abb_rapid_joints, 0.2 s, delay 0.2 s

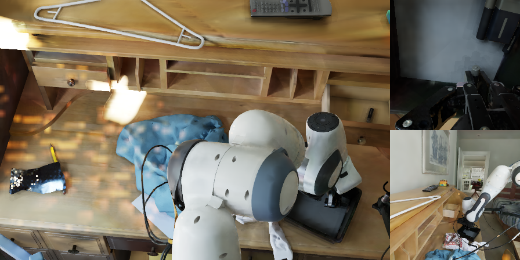R joints 19 34 -36 -123 5 156 79, 541 -220 33, -3 -29 -96, 100 -7 -1, 9. Camera -188 -26 1352, 54 14 -83, 26 -97 0
MoveAbsJ [19.1,34.0,-35.9,-123.3,5.3,155.6,78.9], vmax, fine, tool0;
g_MoveTo 9.4;

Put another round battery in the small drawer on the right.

MoveAbsJ [26.1,17.7,-43.4,-126.6,-9.2,150.3,68.9], vmax, fine, tool0;
g_MoveTo 0.4;
